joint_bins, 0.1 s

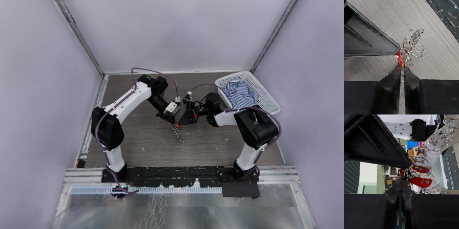R joints 25 105 44 57 -80 87, 225 -10 184, -26 97 0, -2 -1 -100, 2. L joints -32 108 98 -85 53 96, 227 25 186, -47 -66 -59, -81 59 0, 6. Camera -113 15 856, 49 2 -87, 0 -100 -3

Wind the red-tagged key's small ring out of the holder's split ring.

128 128 128 129 128 129 0 128 128 128 128 128 128 0
